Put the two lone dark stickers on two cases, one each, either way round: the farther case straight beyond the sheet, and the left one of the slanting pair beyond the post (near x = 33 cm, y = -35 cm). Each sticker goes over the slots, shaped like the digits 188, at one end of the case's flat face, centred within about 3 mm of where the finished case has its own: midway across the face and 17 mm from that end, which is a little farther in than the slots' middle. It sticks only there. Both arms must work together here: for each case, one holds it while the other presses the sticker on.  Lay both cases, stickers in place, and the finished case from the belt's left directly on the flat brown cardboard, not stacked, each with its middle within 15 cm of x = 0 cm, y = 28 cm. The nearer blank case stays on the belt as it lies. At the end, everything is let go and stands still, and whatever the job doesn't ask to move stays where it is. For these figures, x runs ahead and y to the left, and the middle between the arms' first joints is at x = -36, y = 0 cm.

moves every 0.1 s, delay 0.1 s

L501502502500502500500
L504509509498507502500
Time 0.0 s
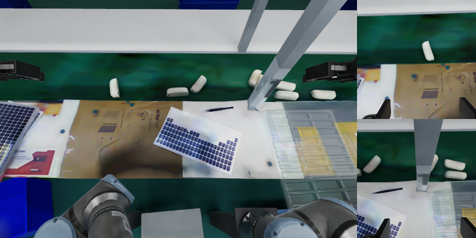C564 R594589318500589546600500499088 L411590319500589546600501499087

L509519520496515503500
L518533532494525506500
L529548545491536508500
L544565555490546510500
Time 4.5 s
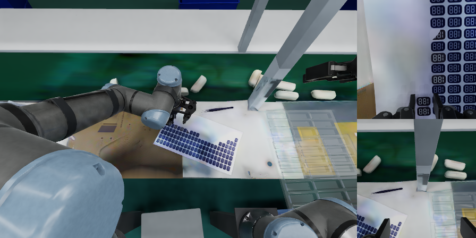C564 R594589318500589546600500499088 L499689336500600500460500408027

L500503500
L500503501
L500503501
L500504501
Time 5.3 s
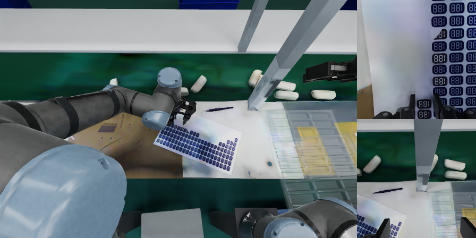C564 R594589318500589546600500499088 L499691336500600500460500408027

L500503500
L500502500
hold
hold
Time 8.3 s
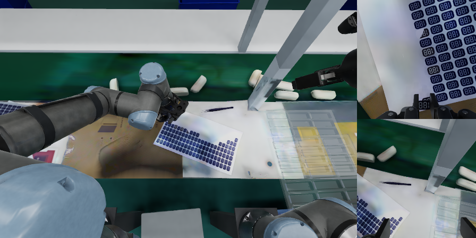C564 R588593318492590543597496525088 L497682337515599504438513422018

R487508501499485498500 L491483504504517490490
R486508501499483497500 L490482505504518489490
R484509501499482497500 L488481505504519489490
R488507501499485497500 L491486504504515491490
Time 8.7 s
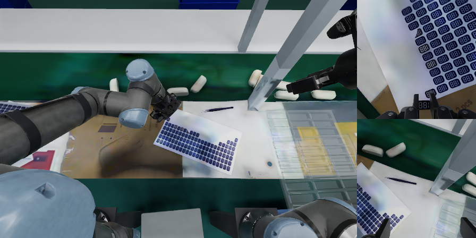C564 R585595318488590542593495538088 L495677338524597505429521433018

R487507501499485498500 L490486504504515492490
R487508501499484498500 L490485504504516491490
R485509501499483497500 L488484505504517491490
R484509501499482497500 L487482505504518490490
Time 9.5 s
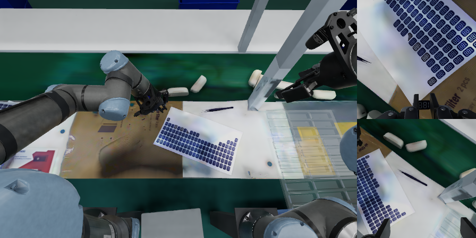C564 R578598319481592536578491562088 L490670340540591501418537457018

R487508501499484497500 L489485506504514492490
R485508501499483497500 L487483506504515491490
R484509501499481497500 L486482507504517490490
R483509501499481497500 L485481507504517490490
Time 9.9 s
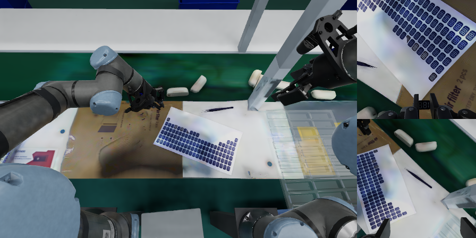C564 R574601319479592532567490573088 L487665342547588499416545470018

R483508501499480497500 L485481507504518490490
R487506501500485498500 L488485506503513492490
R487506501499485498500 L488485506503513492490
R487507501499484498500 L488486506503513492490
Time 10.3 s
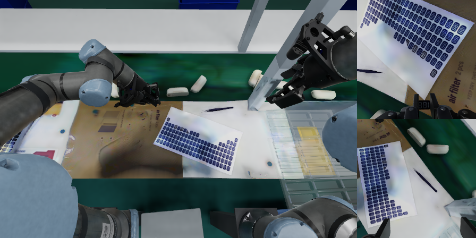C564 R571602319476593528556489582088 L483661343553584495416552483018

R486508501499483497500 L487485506503515492490
R485508501499482497500 L486484507504515491490
R488506501500485498500 L488487506503512493490
R488506501500486498500 L489488506503512493490
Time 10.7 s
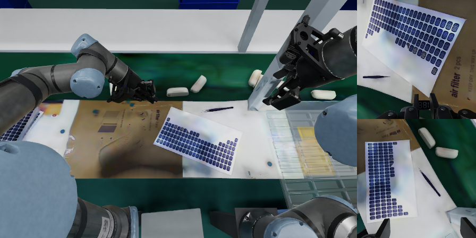C564 R568604319475594525545489588088 L481658344557581491418557493018

R488506501499487498500 L489489505502511494490
R489506501499488498500 L490489505502511494490
R489505500499488498500 L490490505502510494490
R490505500499488498500 L490490505502510494490
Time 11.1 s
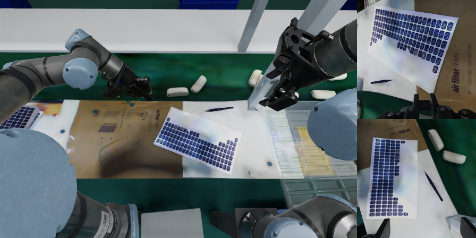C564 R565606320474594521535489593088 L478655345561578487421561503018

R491505500500489498500 L490491504502509495490
R491504500500490498500 L491492504502508495490
R492504501500490499500 L492492504502507496490
R492503501500491499500 L493493503502507496490
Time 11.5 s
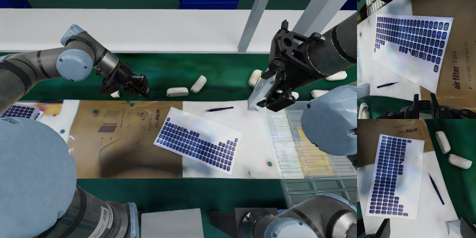C564 R563607320474595519526488596088 L476653346563576484424565510018

R493503501499492499500 L493494503501506496490
R494503500499493499500 L494494503501506496490
R494503500499493499500 L494495503501505497490
R495502500500494499500 L495495503501505497490
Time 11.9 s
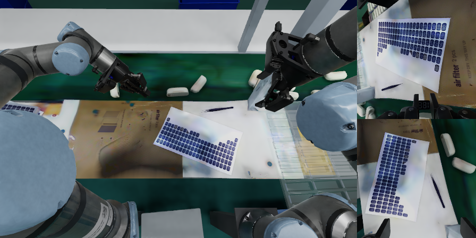C564 R561608320473595516519489598088 L474651347564574481428567515018

R496502500500495499500 L495496503501504498490
R496502500500496499500 L496497502501504498490
R496502500500496499500 L496497502500503498490
R497501501500496499500 L496498502500503498490
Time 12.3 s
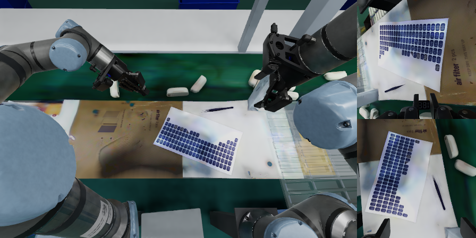C564 R560608320474595515515489598088 L474650347565573479429568519018

R497501501500496500500 L496498502500503498490
R497501501500496500500 L496498502500503498490
R497501500500496500500 L496498502
R497501500500497500500 L496498502501502499490
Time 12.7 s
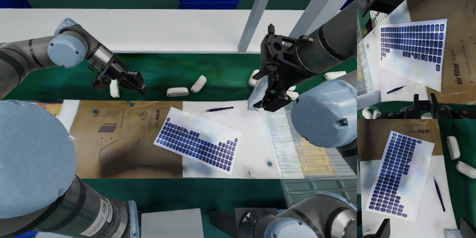C564 R560609320473595514512489599088 L473649348566572478431569520018

R497501500500497499500 L496498502501502499490
R497501500500497499500 L497498502501502499490
R497501500500497499500 L497498502500503498490
R497502501500496499500 L497498502500503498490
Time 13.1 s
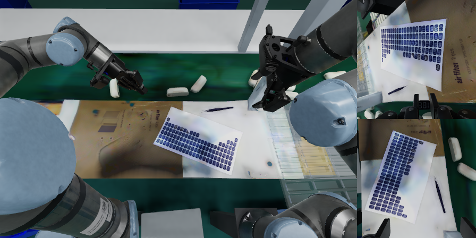C564 R559609320473595514509489599088 L472648348566572477432570522018

R497501501500497499500 L497498502500503498490
R498501501 L497499501
L498499501
L498500501
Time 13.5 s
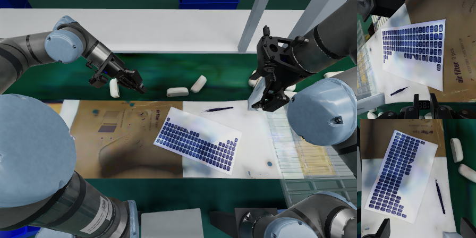C564 R558609320474596513507489599088 L472648348566571476433571524018

hold
hold
hold
hold
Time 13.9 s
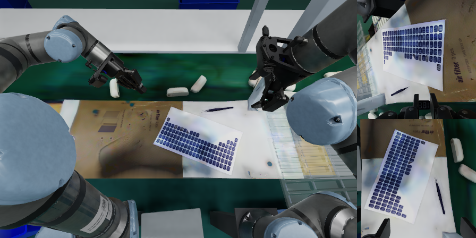C564 R558609320474596513506489599088 L471648348566570475434571524018

hold
R499501503500498500500
R495503513500495499500
R489508529500490497500
R483515549500483496500
R476525569499477494500
R470538586499471492500
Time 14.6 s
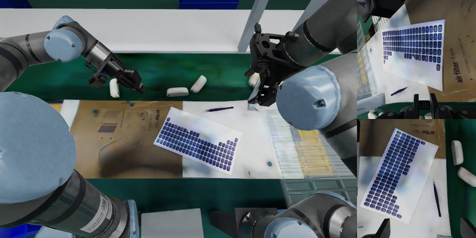C564 R556611326475596511498489599088 L471648348567570475434571524018

R466554600499466492500
R463571609498461492500
R471561586498469494500
R471574588498468494500
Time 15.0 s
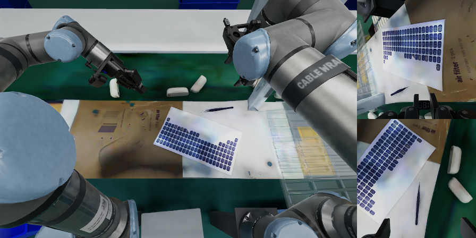C564 R548622348480598504471491595088 L471648348566570475434571524018

R472587587497467494500
R478572568498474496500
R478586570497471496500
R479596568497470497500
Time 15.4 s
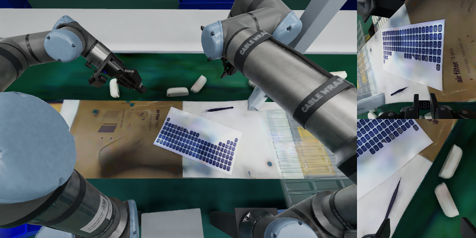C564 R541640368484599497447494585088 L471648348566571475434571524018

R481605566496469497500
R486585551497476498500
R488582544497478498500
R491572535498481499500
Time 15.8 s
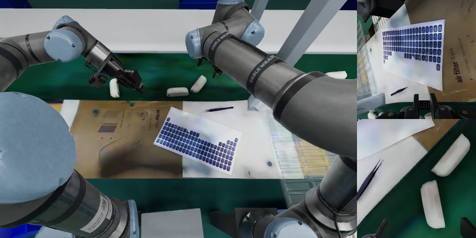C564 R536662383488599491429498570088 L471648348566571475434571524018

R494559526498485499500
R496542518499489500500
R498526510499494500500
R499514506499497500500
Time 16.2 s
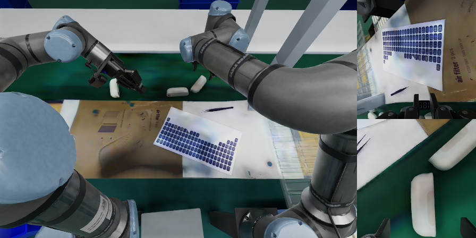C564 R534676390491599488420500560088 L471648348566571475434571524018

R500507503
R500503502
R501502500
hold
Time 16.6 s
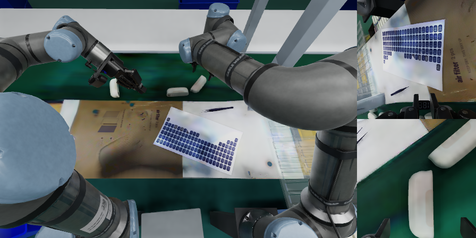C564 R534679391491599487419500558088 L471648348566571475434571524018

hold
hold
hold
R499504497500500500474
R499508495500500500474
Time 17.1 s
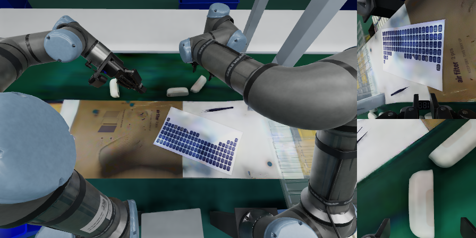C564 R534679391491599487419500558088 L471648348567570475434571524018

R498513494501500500474
R498516494
R498518495501500500490
R499519496
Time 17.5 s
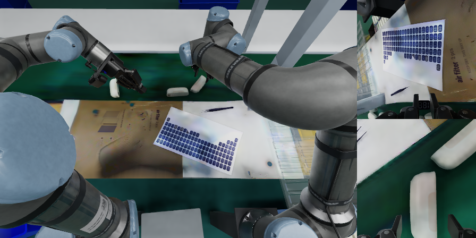C564 R534682390491599487419500558062 L471648348567570475434571524018

R499520498
R499521499
R499521499
R499521500
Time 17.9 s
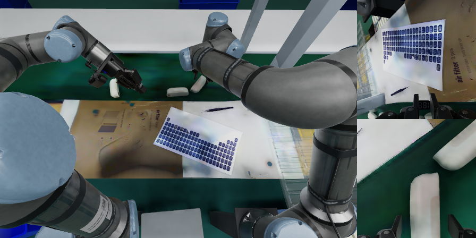C564 R534686389491599487419500559062 L471648348567570475434571524018

R500516500500500500460
R500511500500500500460
R500506500500500500460
R500503500
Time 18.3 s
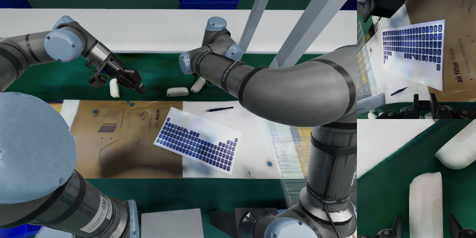C564 R534690389491599487419500559053 L471648348567570475434571524018

R500501500500500500460
R500501500500500500461
R500501500500500500461
R500501500500500500461
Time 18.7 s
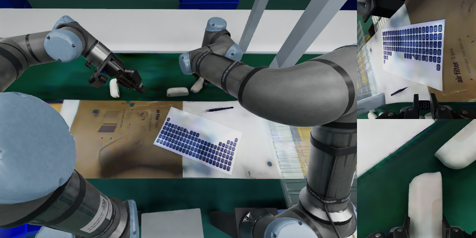C564 R534691389490599488419500559039 L471648348567570475434571524018

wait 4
R500495499
R500489499
R500483499
R500477499
R499473501
R499472501
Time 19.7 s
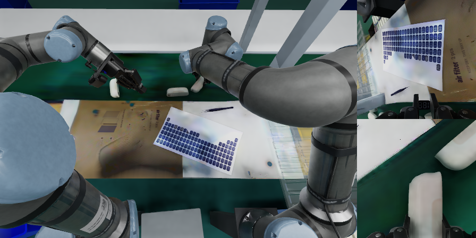C564 R534688388491599487419500559039 L471648348567570475434571524018

R499471501
R499471501
R499477501
R499483501
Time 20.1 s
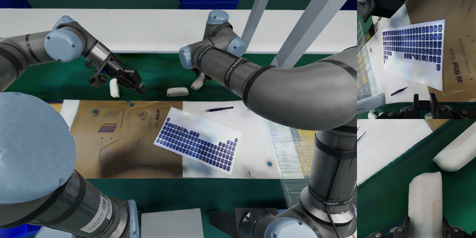C564 R534683388491599487419500559039 L471648348567570475434571524018

R499488501
R499492501
R499495501
R500497501
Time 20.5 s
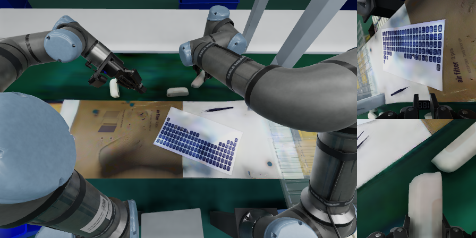C564 R534679389491599487419500559039 L471648348567570475434571524018

hold
hold
hold
hold
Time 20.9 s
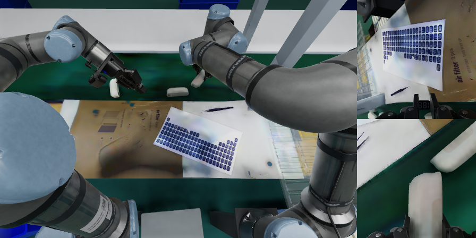C564 R534679389490599488419499559039 L471648348567570475434571524018

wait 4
R500502499
hold
hold
hold
R497500500
R489499499502499503490
R476498497505499507490
R461497494508498511490
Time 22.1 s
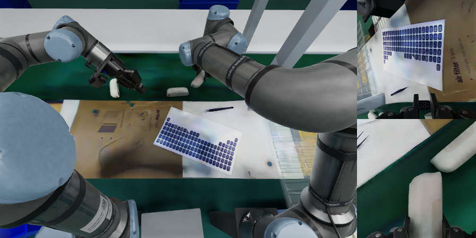C564 R533679389490599488419499558039 L471648348567570475434571524018

R446492490511496516490
R434488485513495520490
R424482478515493524490
R419476470516491527490
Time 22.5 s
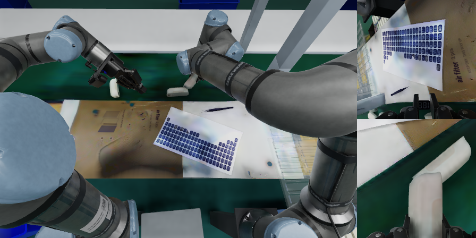C564 R519678386477597496418482555039 L471648348567570475434571524018

R418470462517490529490
R420464454517489530490
R425460447516488530490
R433457443515487529490
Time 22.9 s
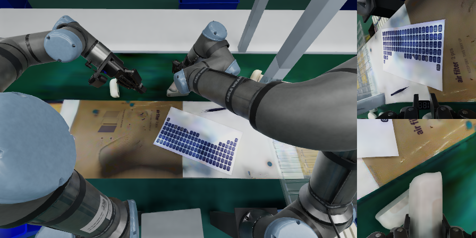C564 R502673378457590505421460546039 L471648348567570475434571524018

R442457441514487527490
R453460444512488524490
R463465450510490519490
R474472461507492514490
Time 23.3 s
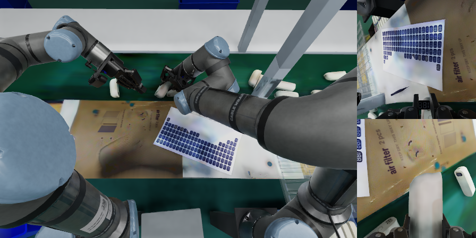C564 R488664365437577509428438532039 L471648348567570475434571524018

R484481474505495509490
R491487485503497506490
R495492492502498503490
R497495496
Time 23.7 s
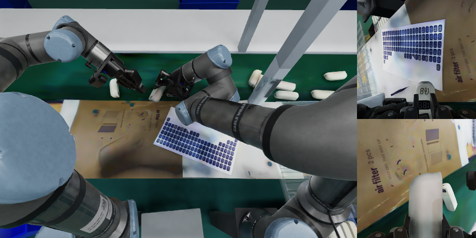C564 R483659357430571509433430525039 L471648348567570475434571524018

R498496498
R499497499
R499497500
R500498500
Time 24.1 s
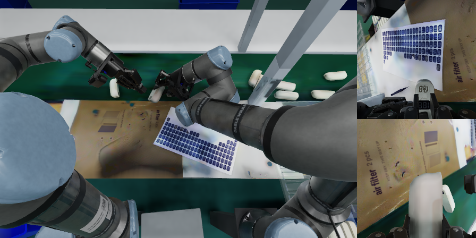C564 R483658357429570509433430524039 L471648348567570475434571524018

hold
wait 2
L502503498
L504506497
L505509496
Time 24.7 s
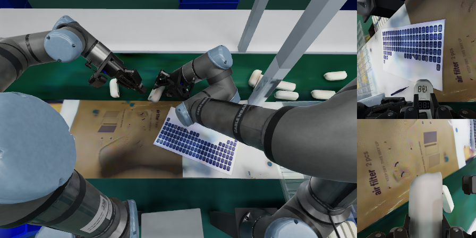C564 R483658357429570509433429524039 L471648348566571475434571524018

L507510495
L507510496
L507509496
L506508496
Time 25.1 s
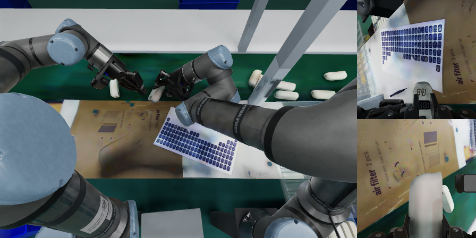C564 R483658357429570509433429524039 L473650347566571475434571524018

L505507497
L505507497
L505507497
L505506497
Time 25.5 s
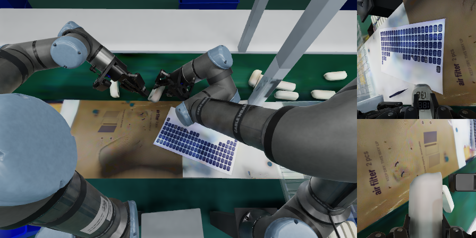C564 R483658357429570509433429524039 L474652347566571475434571525018

L504506497
L504505497
L504505498
L504504498
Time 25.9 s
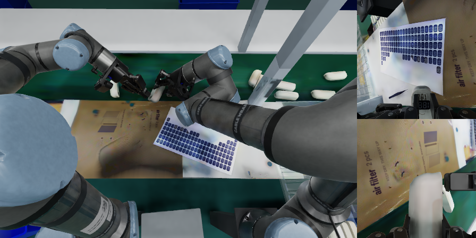C564 R483658357429570509433429524039 L475653346566571476434571525018

L504504498
L503504498
L503504498
L503504498
